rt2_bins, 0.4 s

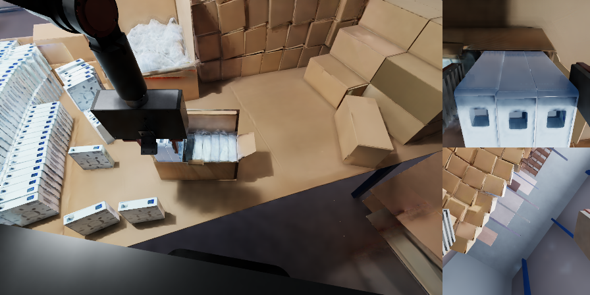R 434 -444 467, 77 63 -11, -27 47 84, 70. L 372 186 163, 15 2 -99, -17 99 -1, 59. Base. Head 10 52. Camera 105 9 539, 61 9 -79, 16 -99 1

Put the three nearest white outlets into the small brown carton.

0 128 128 128 128 128 128 0 131 128 125 127 133 129 187 128 128 128 128 128
